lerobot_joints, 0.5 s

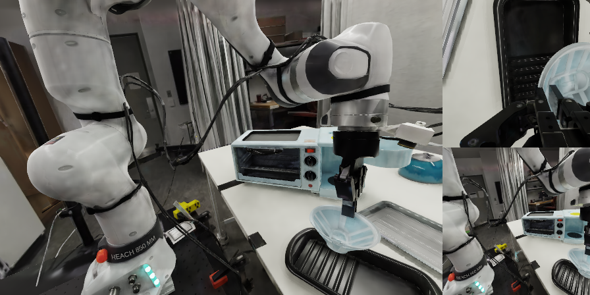R joints -28 5 0 -132 -15 128 -121, 406 -256 142, -23 -12 -97, -94 -23 25, 12. Camera 62 -427 426, 40 86 -32, 87 -46 -16
{"j1.pos": -27.7, "j2.pos": 5.1, "j3.pos": 0.3, "j4.pos": -131.8, "j5.pos": -14.9, "j6.pos": 128.2, "j7.pos": -121.1, "grip.pos": 13}

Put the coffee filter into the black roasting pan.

{"j1.pos": -27.7, "j2.pos": 4.4, "j3.pos": -0.1, "j4.pos": -131.6, "j5.pos": -18.6, "j6.pos": 129.6, "j7.pos": -119.2, "grip.pos": 0}
